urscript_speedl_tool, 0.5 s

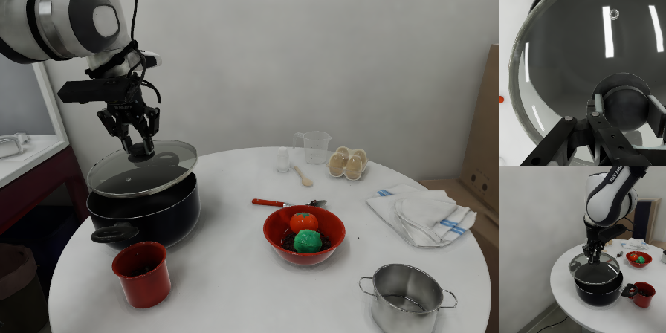R -263 256 653, 2 100 8, -98 1 21, 44. Camera 453, -3 44 90, 100 7 0

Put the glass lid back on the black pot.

speedl(in_tool([0.029, 0.000, 0.031, 0.00, 0.00, 0.00]), a=5)
rq_move(241)
